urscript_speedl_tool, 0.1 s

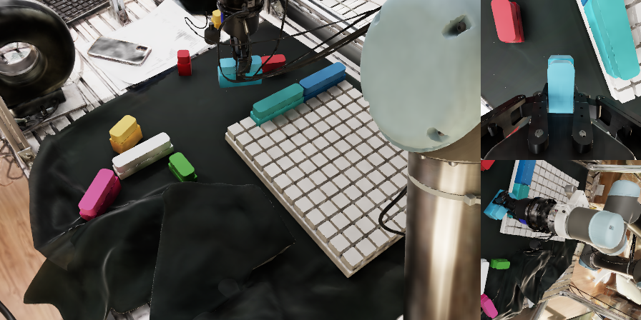R 8 624 712, 0 100 0, 16 0 -99, 32. Camera 716, 1 80 60, 100 -2 0

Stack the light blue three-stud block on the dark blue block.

speedl(in_tool([0.209, 0.010, -0.037, 0.01, 0.00, -0.55]), a=5)
rq_move(255)
